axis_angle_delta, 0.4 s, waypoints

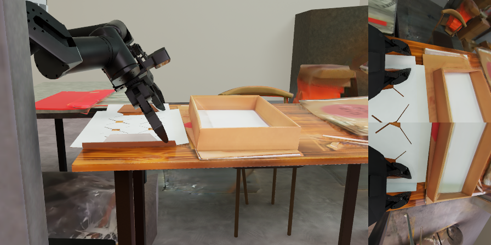R 390 42 20, 53 -23 -81, 10 -94 33, 45. L 336 502 20, 48 34 -81, 12 -94 -33, 45. Camera 480 -831 292, -4 97 -25, 100 5 0

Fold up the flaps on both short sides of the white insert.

right position: -0.4 0.6 -0.3; rotation: 0.54 0.62 0.57 1.5; gripper: 4.1
left position: -0.1 -1.1 -0.4; rotation: -0.88 0.13 -0.46 1.6; gripper: 4.1
